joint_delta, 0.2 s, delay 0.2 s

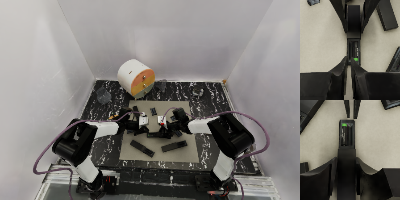R joints 28 105 45 8 -50 -44, 272 -35 26, -1 86 -51, 100 1 0, 34. L joints -25 100 44 9 53 42, 280 44 55, 3 -89 -45, -100 -3 -2, 4. Camera -81 8 817, 62 2 -78, -1 -100 -3

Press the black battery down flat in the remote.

R500500500500500500484 L518486479491530518499
